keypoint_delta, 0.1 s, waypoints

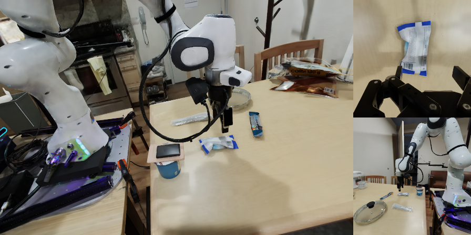R 89 395 516, -3 100 -1, -14 0 99, 88. Camera 475, -10 54 83, 98 17 0

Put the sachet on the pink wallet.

R498506483506501497510499507
